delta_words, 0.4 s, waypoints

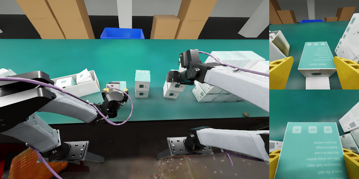R 272 394 415, 15 76 64, 98 -4 -18, 85. L -104 448 368, -1 23 97, 100 4 0, 93. Camera 548, 1 77 64, 100 -2 0

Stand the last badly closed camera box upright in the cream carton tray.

R left 6 up 10 away 13 tipaway 3 ccw 1 tipleft 2 close 13 L right 5 up 6 away 3 tipaway 1 tipright 2 open 1
